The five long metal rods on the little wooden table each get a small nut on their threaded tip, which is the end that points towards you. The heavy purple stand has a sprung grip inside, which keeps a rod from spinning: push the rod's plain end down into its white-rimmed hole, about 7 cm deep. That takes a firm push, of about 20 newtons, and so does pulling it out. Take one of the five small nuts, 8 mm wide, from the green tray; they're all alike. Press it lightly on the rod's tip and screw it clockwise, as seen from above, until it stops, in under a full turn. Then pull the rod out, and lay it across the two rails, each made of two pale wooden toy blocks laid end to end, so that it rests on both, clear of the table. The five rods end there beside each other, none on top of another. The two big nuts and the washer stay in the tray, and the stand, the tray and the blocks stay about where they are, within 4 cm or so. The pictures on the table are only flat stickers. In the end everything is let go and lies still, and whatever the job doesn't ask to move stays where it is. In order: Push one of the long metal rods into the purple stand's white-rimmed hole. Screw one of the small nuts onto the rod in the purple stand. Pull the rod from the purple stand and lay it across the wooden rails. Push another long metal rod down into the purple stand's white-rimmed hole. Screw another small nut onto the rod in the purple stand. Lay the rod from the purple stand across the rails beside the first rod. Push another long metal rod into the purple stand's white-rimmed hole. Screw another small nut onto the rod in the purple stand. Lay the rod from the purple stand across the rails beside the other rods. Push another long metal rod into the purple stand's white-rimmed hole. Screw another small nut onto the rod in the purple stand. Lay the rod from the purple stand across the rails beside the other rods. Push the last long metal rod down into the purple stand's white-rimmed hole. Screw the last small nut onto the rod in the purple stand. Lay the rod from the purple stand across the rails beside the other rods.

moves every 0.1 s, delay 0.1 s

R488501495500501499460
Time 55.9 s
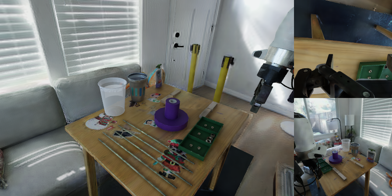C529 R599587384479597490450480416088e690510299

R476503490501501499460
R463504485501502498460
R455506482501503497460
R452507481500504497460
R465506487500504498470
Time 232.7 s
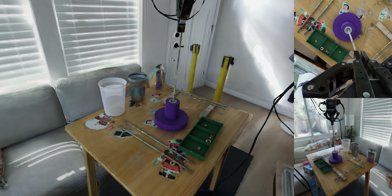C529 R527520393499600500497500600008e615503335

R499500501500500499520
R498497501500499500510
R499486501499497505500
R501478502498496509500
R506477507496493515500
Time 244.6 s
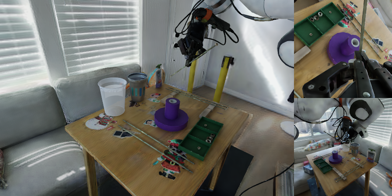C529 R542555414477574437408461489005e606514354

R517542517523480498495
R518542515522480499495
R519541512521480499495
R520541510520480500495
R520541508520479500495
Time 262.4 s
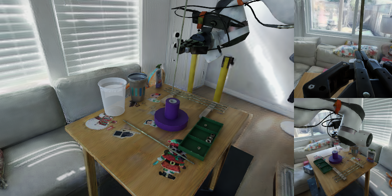C529 R528535393434503425425493566005e622502343

R495513497492504496496
R495515497493504496496
R495514498494503496496
R495512499494503496496
R496510500495503496496
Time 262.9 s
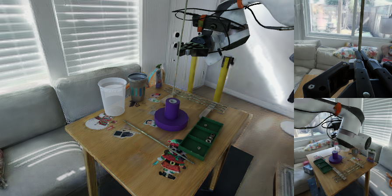C529 R527537392434501425425495566005e622502343

R496510500495503496496
R496510501495503496496
R496510501495503496496
R496508500496503496496
R497505500497502497496
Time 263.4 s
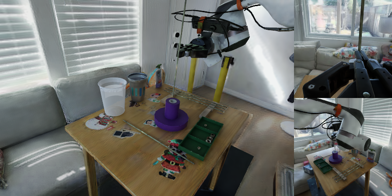C529 R527538393433500426426497567005e622502343

R498501499
R499498499
R500497499
R501497499
R502498500
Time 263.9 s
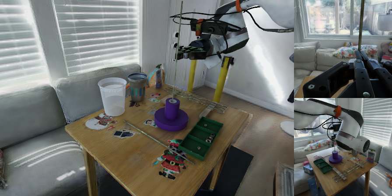C529 R526540393432500427427501568005e622502343

R502498500
hold
hold
hold
R501502500
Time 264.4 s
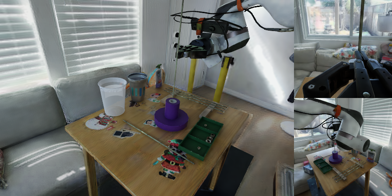C529 R526539393431500427427500569005e623502343

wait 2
R500506499
R501510498501500501496
R501514498
R500515499
R500515500
R499515500503500501496
R499516501503500501496
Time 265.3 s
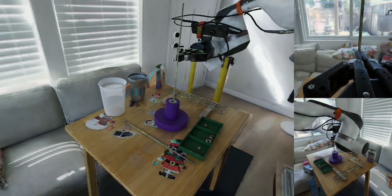C529 R527541392431499428428502569005e623502343

R498516501503499501496
R498515501503499501496
R498512501503499501496
R499510501503499502496
R499509501503499502496
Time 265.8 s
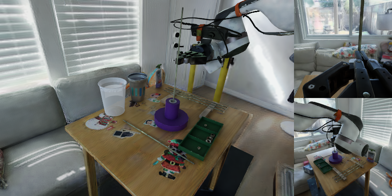C529 R527544392431499428428502569004e622502343

R499508501503499502496
R499508501503499501496
R500506501
R500504501
R501502501
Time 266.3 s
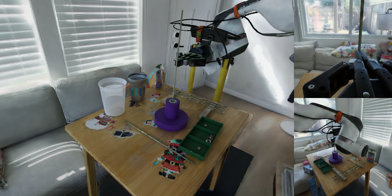C529 R526546392431500428428500569004e621502343

hold
hold
hold
hold
hold
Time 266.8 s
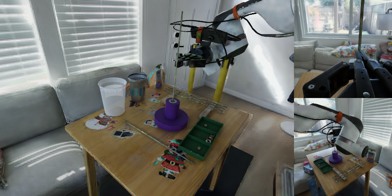C529 R526546392431500428428499569005e620503343

R500505500
R500512500
R499520500500501497496
R499526500500501496496
R499530500500502496496
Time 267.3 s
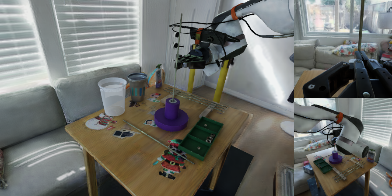C529 R526548392432501427427500568005e619503344

R499535500501502496496
R498543500501502496496
R498550500501502496496
R498553500501502495496
R498554500501502495496
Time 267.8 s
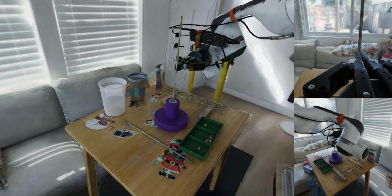C529 R526550392432500427427499568005e619504344

R498551499501502495496
R500500500500500500496
hold
hold
hold
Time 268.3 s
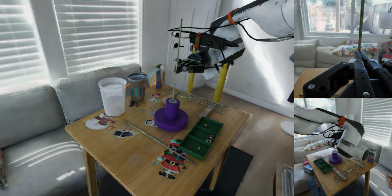C529 R527552392432500426426499568005e618504345

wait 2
R498511499501502498496
R497522499501504496496
R497530499501504495496
R496538499501504494496
R496542499501504494496
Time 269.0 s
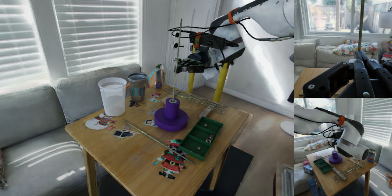C529 R526552392432500427427499568004e618504345

R496545499501503494496
R497548499501503495496
R497550499501503495496
R497552499501503495496
R497554499501502495496
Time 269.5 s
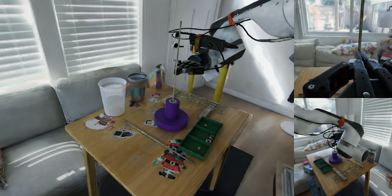C529 R526554392431500428428500569005e618504345

R497556499502502495496
R497557498502502495496
R500500500500500500496
hold
hold
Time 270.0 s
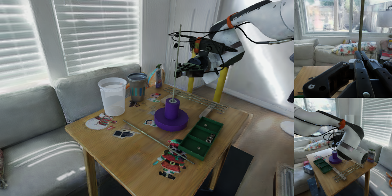C529 R526556393431500428428500569005e618504346

hold
hold
hold
R499510499500501498496
R498520499500501496496
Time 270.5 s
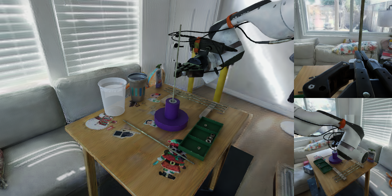C529 R526556392431500427427500569005e618504346

R498529498500502495496
R497538498500502494496
R497540498500502494496
R497542498500502494496
R497544498500502494496
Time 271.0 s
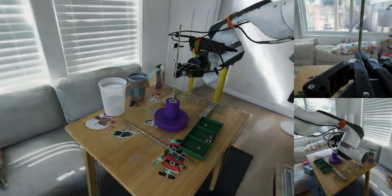C529 R526556393431500428428500569005e618504346

R497545498501502494496
R497546498501502495496
R497547498501502495496
R497548498501501495496
R497549498501501495496
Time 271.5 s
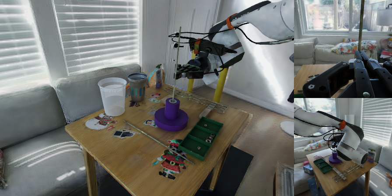C529 R526558393431501428428500569005e618504347

R497549498501501495496
R497550498501501495496
R497551498501501495496
R497551498501501495496
R497551498501501495496
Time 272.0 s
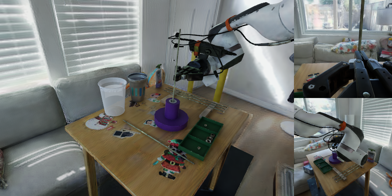C529 R526560393430501428428500570005e618505347

R500500500500500500496
hold
hold
hold
hold
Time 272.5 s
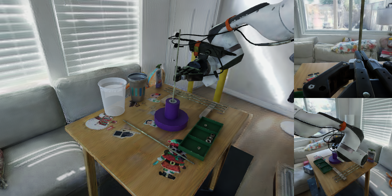C529 R526560393430501428428500570005e618505347

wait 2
R499513499500500498496
R498525498500500497496
R498533498500500496496
R497540498500500495496
R497545498500500495496
R497549498500501495496
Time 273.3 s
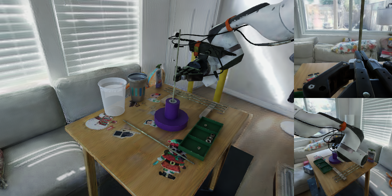C529 R526560393431500428428500569005e619505348

R497550498501501495496
R497550498501501495496
R497550498501501495496
R497550498501501495496
R498530499500500497496
R500510499500499499496
R500510499
R499510499
R499510499
R499510499
R499510499
R499510499
R499510499
R499510499
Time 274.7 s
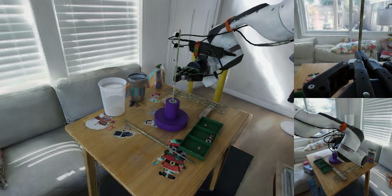C529 R526560393431500428428500569005e619505348

R500510499
R500510499
R500510499
R500510499
R500510499
R500505499500499499528
R500500499500499499528
R499499499500499500525
R499495501500500501515
R508493509504498502505
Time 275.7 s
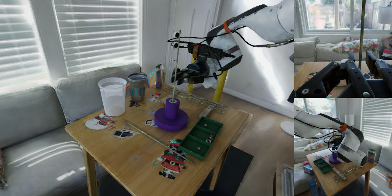C529 R526562392432501427427502568029e618505348

R517493517507495503500
R522495513512490504500
R523498506516487505500
R520501497519484505500
R517502490520482505500
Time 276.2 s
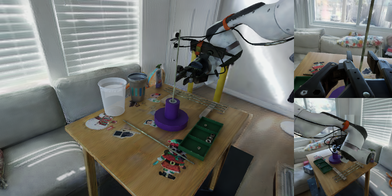C529 R532563394438509422421492561032e617507350

R517502487520481505500
R516502485521481506500
R516502484521481506500
R516501483521481506500
R516499483520481506500
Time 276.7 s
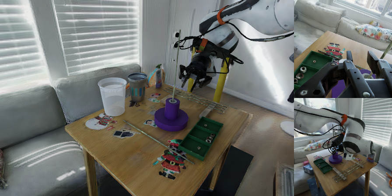C529 R539568388459530414410473533032e616507349

R516497483520482507500
R515498483521483507500
R515498482521484507500
R514498481521484508500
R513499479520483508500
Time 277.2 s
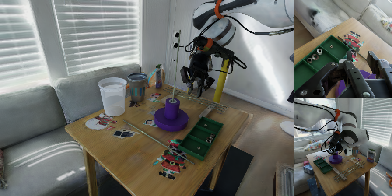C529 R544572384477550416406465505032e618504346

R512501476519483508500
R512504474519483508500
R511506472518483509500
R511507471518483509500
R510508469518484509500
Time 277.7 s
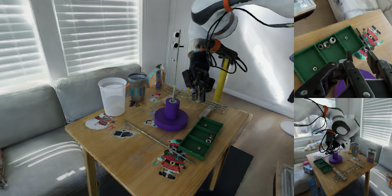C529 R547576379493571430411464472032e627500340

R510510469517484509500
R509511467517483509500
R508513467517483508500
R506516467517483508500
R505518466517483508500
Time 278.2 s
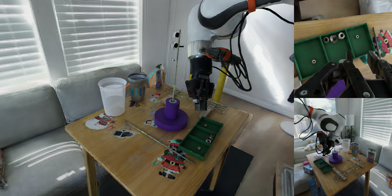C529 R548581371502587451423470443032e640496335

R504519467517483508500
R505520467517483507500
R505520468517483507500
R505521469516484507500
R506515475510489505500
